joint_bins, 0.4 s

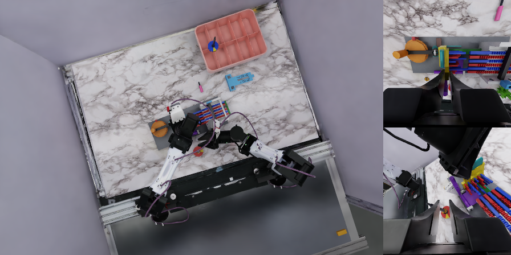R joints 38 87 27 50 -38 17, 222 12 133, 24 96 -14, 87 -27 -41, 23. L joints -42 100 79 -47 -21 -44, 312 75 116, 50 4 -87, 9 -100 1, 10. Camera 228 49 1462, 5 -1 -100, -29 -96 0

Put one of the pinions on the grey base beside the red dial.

128 128 128 128 128 128 65 128 128 127 129 128 128 18
